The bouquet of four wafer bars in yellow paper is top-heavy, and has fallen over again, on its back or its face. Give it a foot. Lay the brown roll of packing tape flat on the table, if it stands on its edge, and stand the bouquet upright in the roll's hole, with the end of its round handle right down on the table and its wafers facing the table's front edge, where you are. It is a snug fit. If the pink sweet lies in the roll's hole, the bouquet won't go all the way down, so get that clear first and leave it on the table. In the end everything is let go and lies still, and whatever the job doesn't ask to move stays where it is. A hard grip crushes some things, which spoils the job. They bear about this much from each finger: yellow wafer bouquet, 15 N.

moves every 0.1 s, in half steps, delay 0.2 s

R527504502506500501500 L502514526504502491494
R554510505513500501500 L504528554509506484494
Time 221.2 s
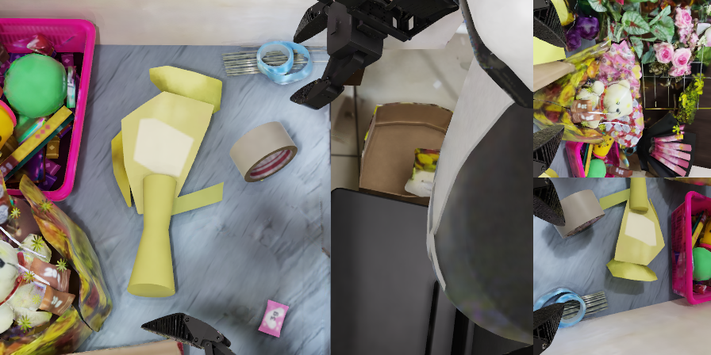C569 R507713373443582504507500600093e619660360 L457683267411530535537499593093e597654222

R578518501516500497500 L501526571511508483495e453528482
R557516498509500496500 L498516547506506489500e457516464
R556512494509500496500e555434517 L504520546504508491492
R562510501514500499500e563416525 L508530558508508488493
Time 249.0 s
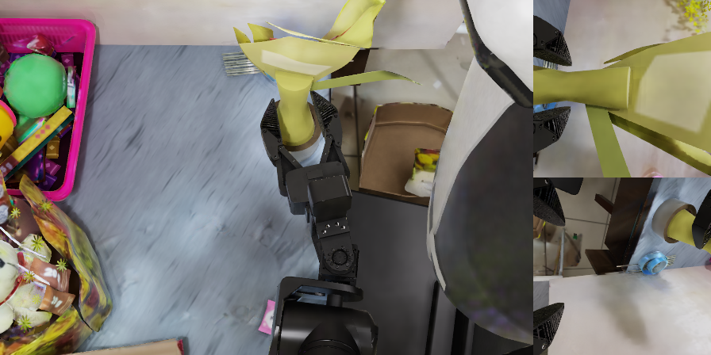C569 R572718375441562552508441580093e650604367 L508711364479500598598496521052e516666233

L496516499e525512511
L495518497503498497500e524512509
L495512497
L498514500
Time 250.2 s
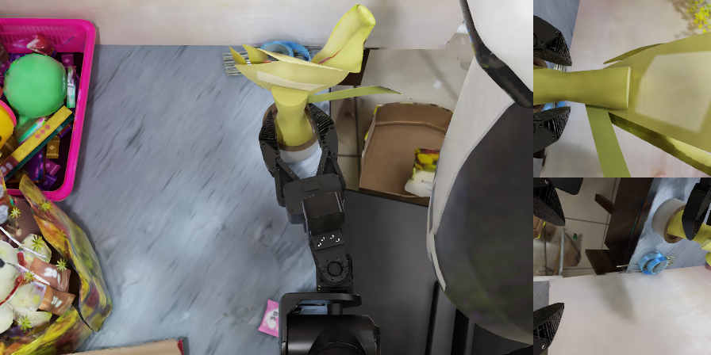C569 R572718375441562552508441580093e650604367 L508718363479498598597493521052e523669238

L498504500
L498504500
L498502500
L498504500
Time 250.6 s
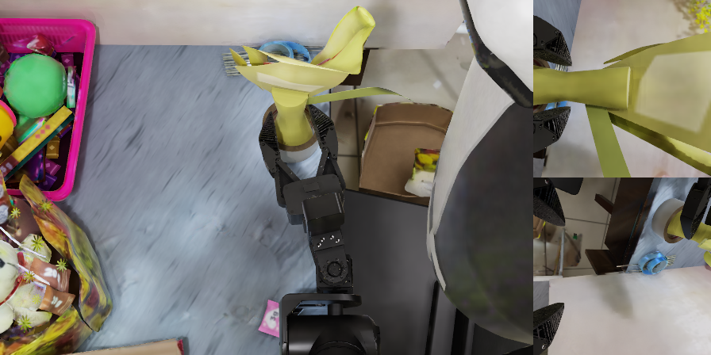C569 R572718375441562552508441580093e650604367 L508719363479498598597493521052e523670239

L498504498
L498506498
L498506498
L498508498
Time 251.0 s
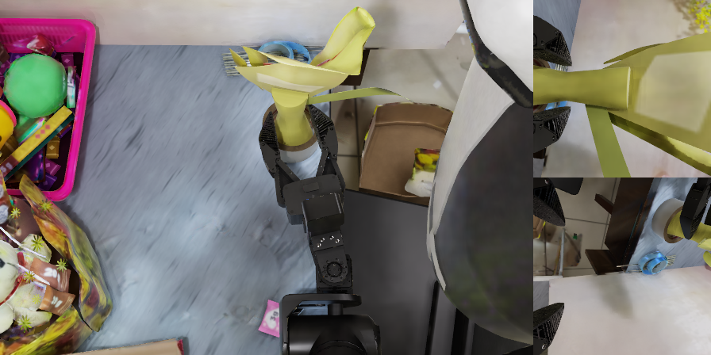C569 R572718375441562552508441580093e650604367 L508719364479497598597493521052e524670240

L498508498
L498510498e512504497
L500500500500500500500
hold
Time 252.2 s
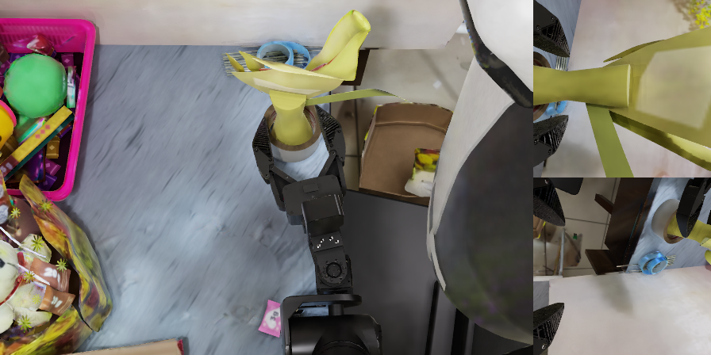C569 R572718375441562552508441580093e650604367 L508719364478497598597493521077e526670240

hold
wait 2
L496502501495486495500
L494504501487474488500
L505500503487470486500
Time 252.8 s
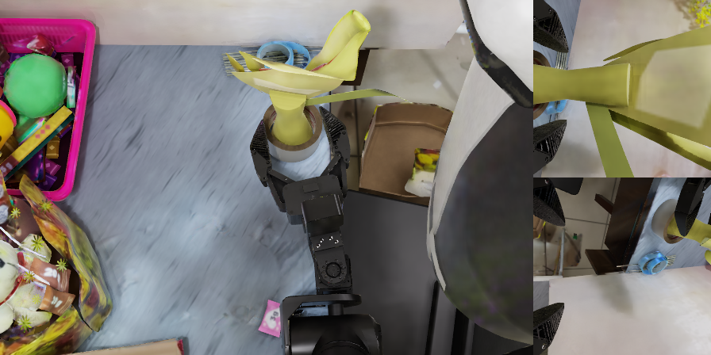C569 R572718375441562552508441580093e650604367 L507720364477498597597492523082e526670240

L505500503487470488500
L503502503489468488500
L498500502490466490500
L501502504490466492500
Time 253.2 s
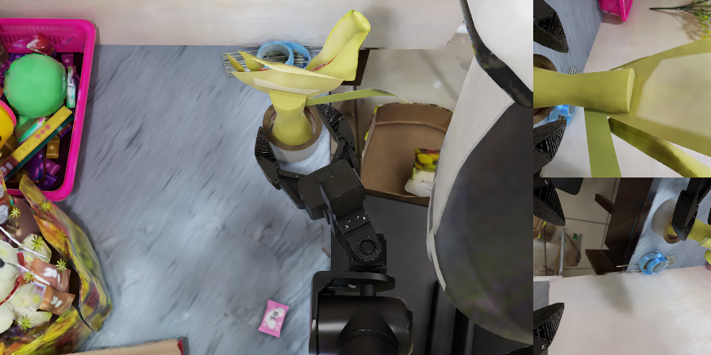C569 R572718375441562552508441580093e650604367 L505721364456510589588488545082e528671237

L503500505492466493500e553514527
L501502504493464495500e561514538
L500504502493464495500
L498506502493464497500
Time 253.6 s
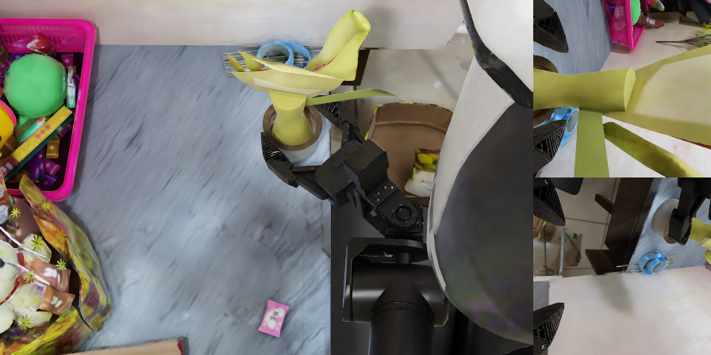C569 R572718375441562552508441580093e650604367 L504722364435518574573489567082e536673241

L497506503496462499500
L501506504498478498500
L505504503
L500504498
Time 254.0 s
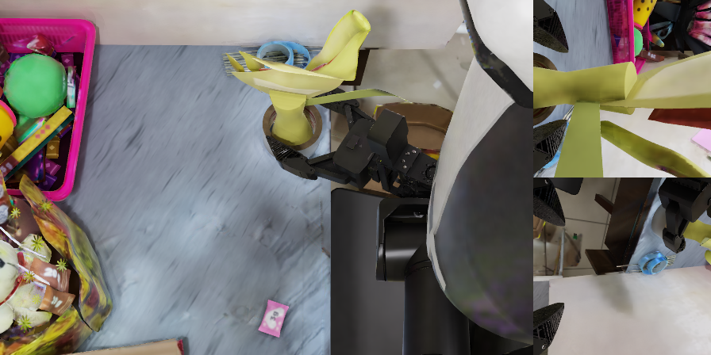C569 R572718375441562552508441580093e650604367 L503722364419521555555491583082e545674252

hold
hold
hold
hold
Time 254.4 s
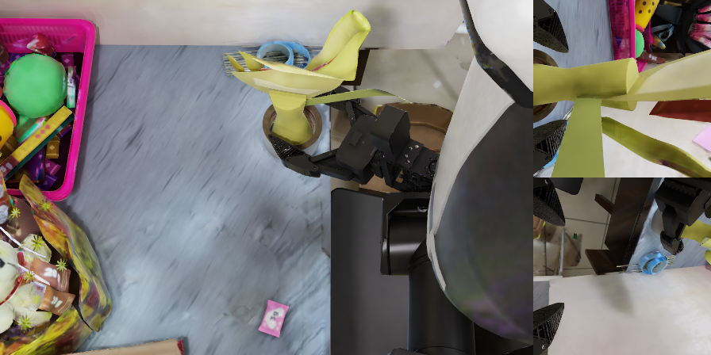C569 R572718375441562552508441580093e650604367 L503723364419522554553491584082e546674253

L502500500500500500495
L502500500500500500495
L500500500500500500490
L500500500500500500490
L500500500500500500490
L500500500500500500490
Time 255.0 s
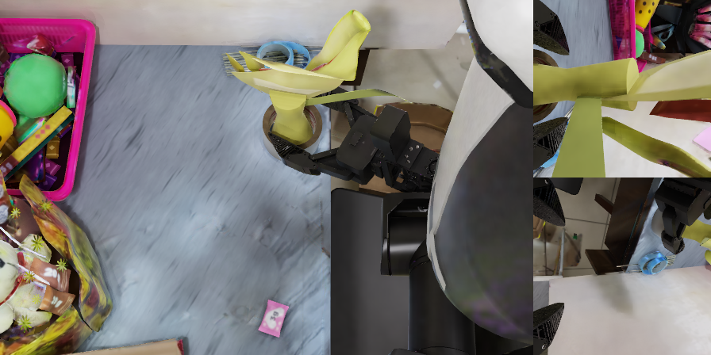C569 R572718375441562552508441580093e650604367 L504723364419522554553491584076e547674253

L500500500500500500490
L500500500500500500490
L500500500500500500490
L500500500500500500490
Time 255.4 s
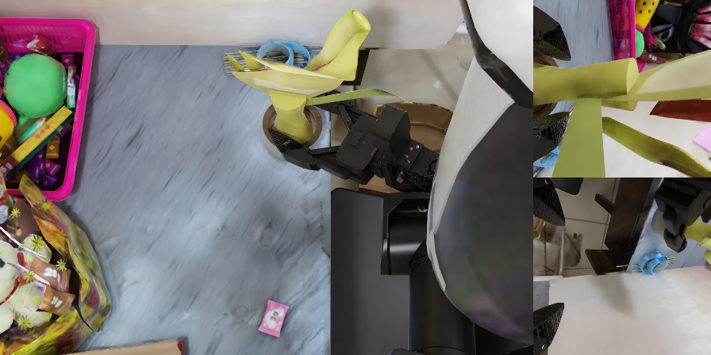C569 R572718375441562552508441580093e650604367 L504723364419522554553491584063e547674253

L500500500500500500490
L500500500500500500490
L500500500500500500490
L500500500500500500490
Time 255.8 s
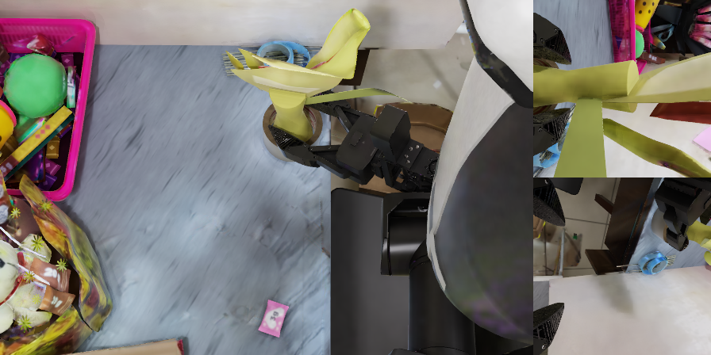C569 R572718375441562552508441580093e650604367 L503723364419522554553491584055e547674253

L500500500500500500490
L500500500500500500490
L500500500500500500495
L500500500500500500495
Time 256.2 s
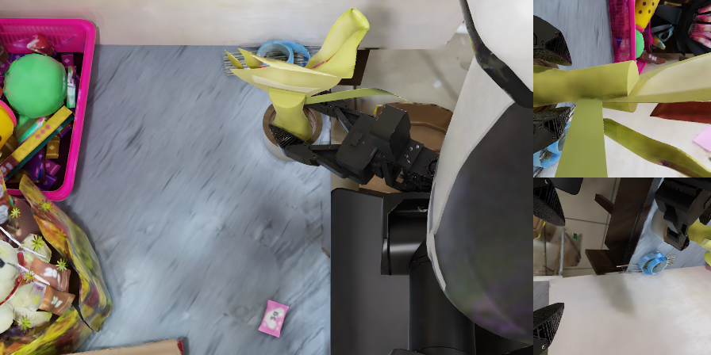C569 R572718375441562552508441580093e650604367 L503723364419522554553491584052e547674253

L500500500500500500495
L500500500500500500505
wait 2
L500500502500516500500
L503498503500530500500
L498496500500536502500
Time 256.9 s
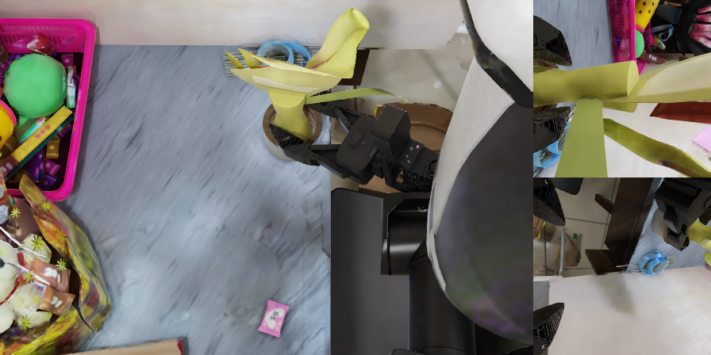C569 R572718375441562552508441580093e650604367 L504723364420522556555490583052e545674252

L500496500500536502500
L500496502500538502500
L502496502500538502500
L500496502500536502500
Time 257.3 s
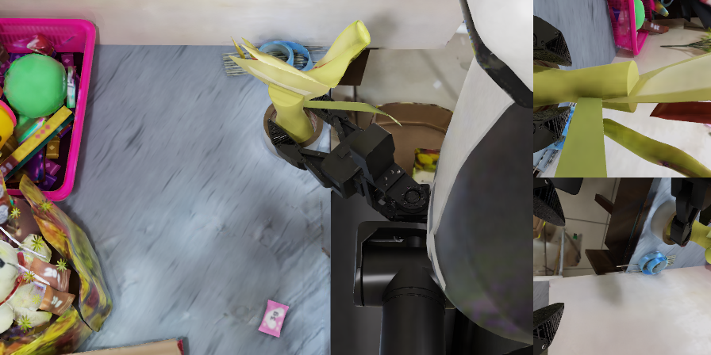C569 R572718375441562552508441580093e650604367 L505723365436522574574490566052e536673241

L502496502500536500500e461484461
L502496502500536500500e464482467
L498496498500536502500
L498496500500536502500
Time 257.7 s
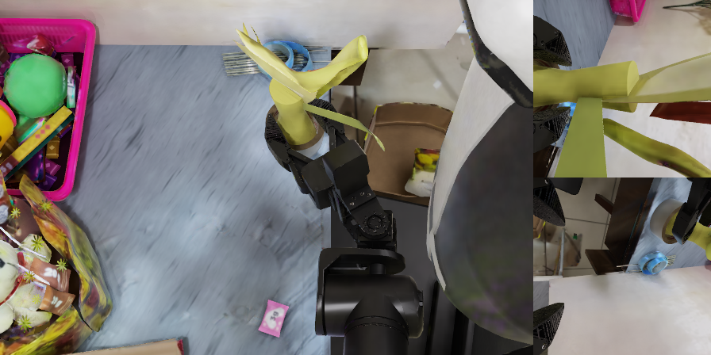C569 R572718375441562552508441580093e650604367 L507723366459522589589490544052e527670233

L498496500500536502500
L500496500500536502500
L500498498500536502500
L500496498500536502500
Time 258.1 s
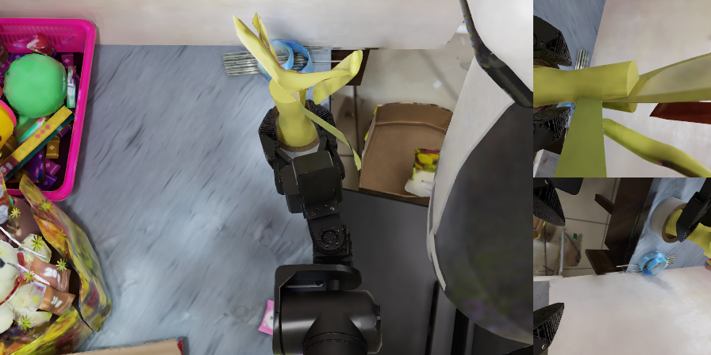C569 R572718375441562552508441580093e650604367 L508723366484522596598490518052e519666230

L500496500500536502500
L500496500500536502500e475490518
L500498500500534502500e478492523
L500498500500534502500
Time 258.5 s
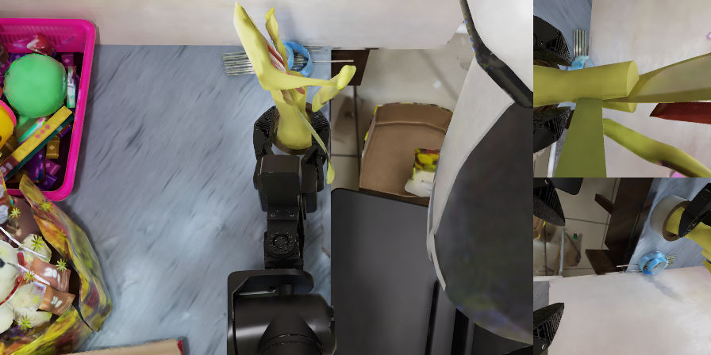C569 R572718375441562552508441580093e650604367 L510723366511522597599490491052e512663232

L500498500500534502500
L500498500500536502500
L502498498500536500500
L500498498500536502500
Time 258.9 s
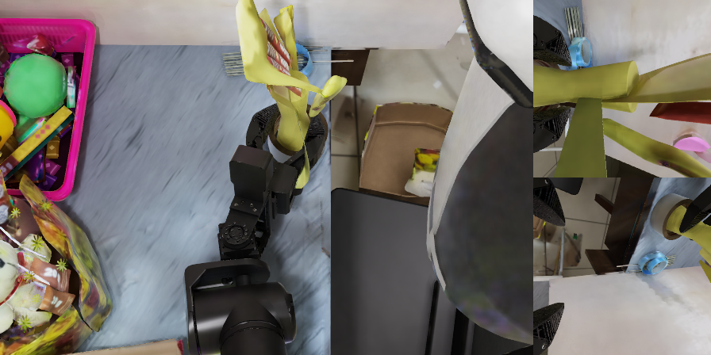C569 R572718375441562552508441580093e650604367 L512723365536522591593490465052e507661238

L502500500500536502500
L502500500500534502500
L502502500500534500500
L496502501500520500500
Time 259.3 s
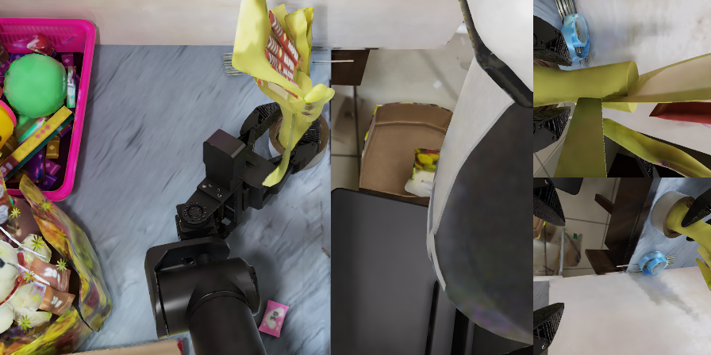C569 R572718375441562552508441580093e650604367 L514723364559521578580490441052e505659251

L493502508
L494500501
hold
hold
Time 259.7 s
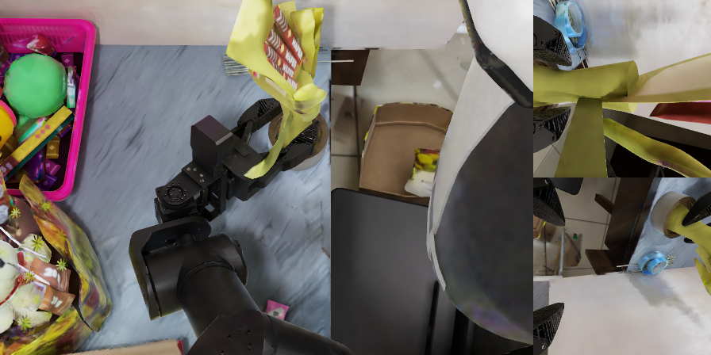C569 R572718375441562552508441580093e650604367 L514723364568521570573490432052e507658263

hold
L498500498500500500527
L498500498500500500527
L500498500500500500522
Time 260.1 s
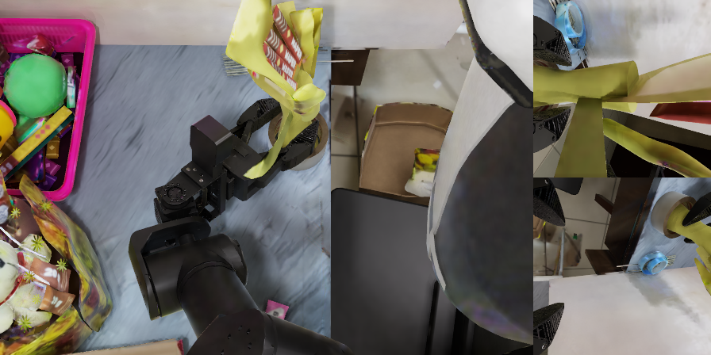C569 R572718375441562552508441580093e650604367 L514723364568521570573490432054e507658264

L502498502500500500509
hold
hold
hold
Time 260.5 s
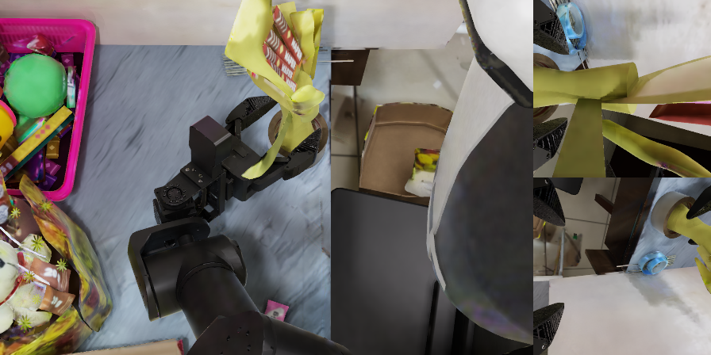C569 R572718375441562552508441580093e650604367 L514723364568521570573490432078e507658263

hold
L482494481
L468490466
L466492466
L474492473500496500500
L481490478
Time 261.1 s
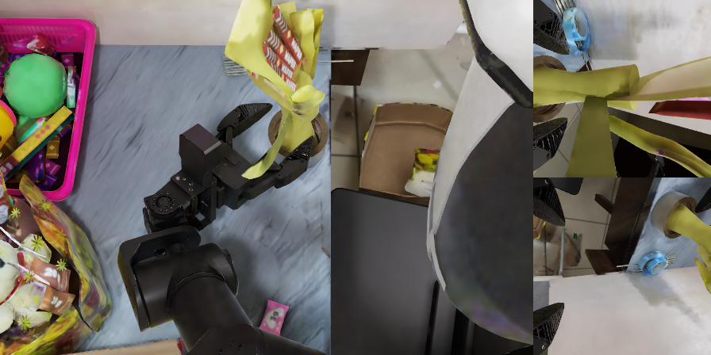C569 R572718375441562552508441580093e650604367 L510722359568522570573490432078e505658260

L481494478
L484494485
L487494488502498500500
L487494488
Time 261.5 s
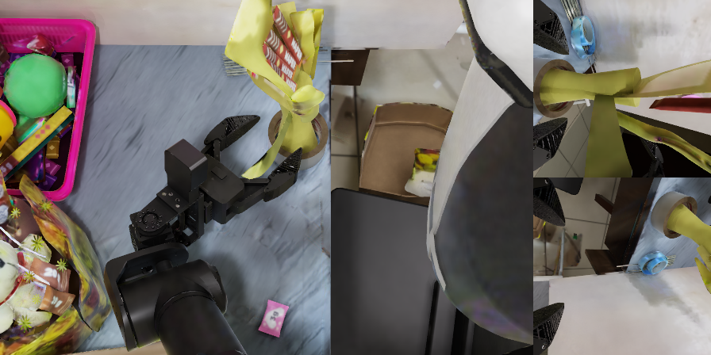C569 R572718375441562552508441580093e650604367 L506721355567522571574490434078e503657254

L489494488
L492494490
L490494490500498502500
L493496495
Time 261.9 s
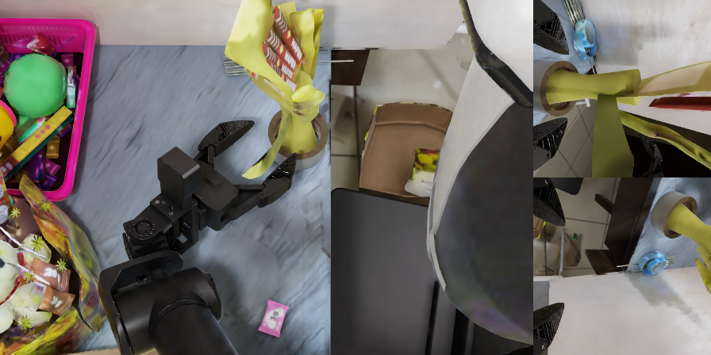C569 R572718375441562552508441580093e650604367 L504721353566522572575490434078e502657252

L497498497
hold
hold
hold
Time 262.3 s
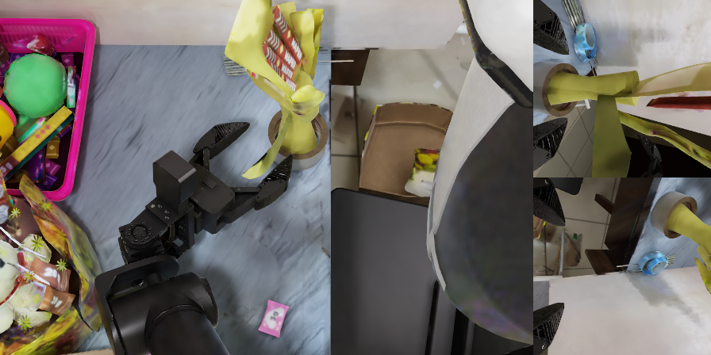C569 R572718375441562552508441580093e650604367 L503719352565522573575491435078e501656250

hold
hold
hold
hold
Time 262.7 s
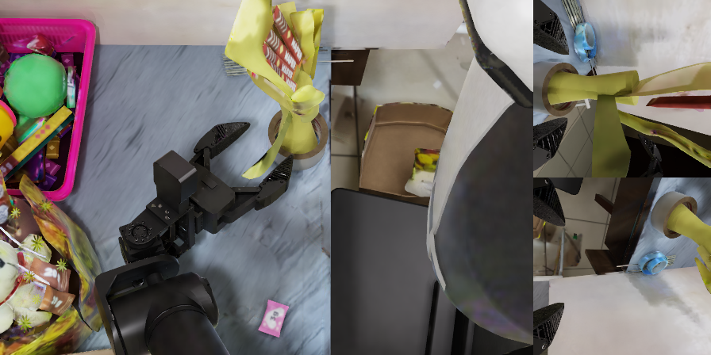C569 R572718375441562552508441580093e650604367 L503720352565522573575491435078e501656250

hold
hold
hold
hold
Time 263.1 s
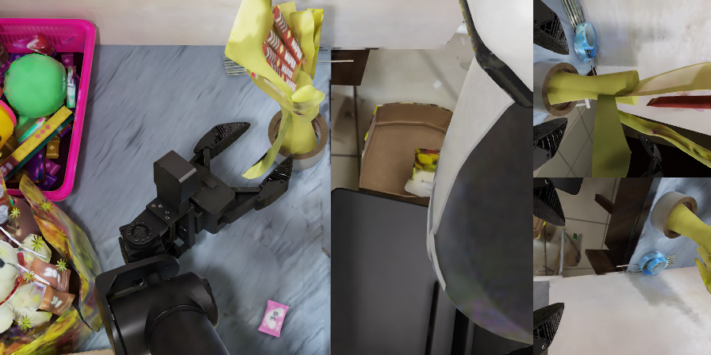C569 R572718375441562552508441580093e650604367 L503720352565522573575491435078e501656250

hold
hold
hold
hold
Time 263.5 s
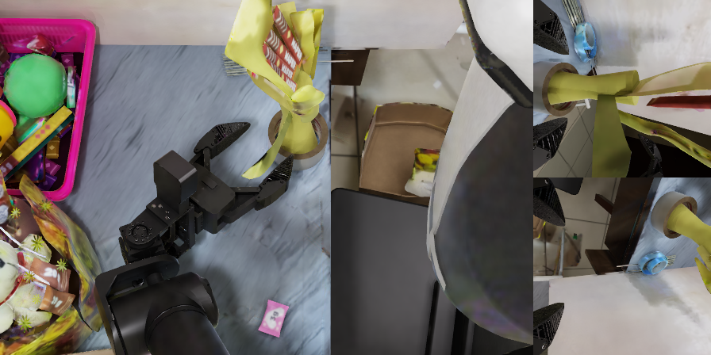C569 R572718375441562552508441580093e650604367 L503720352565522573575491435078e501656250

done
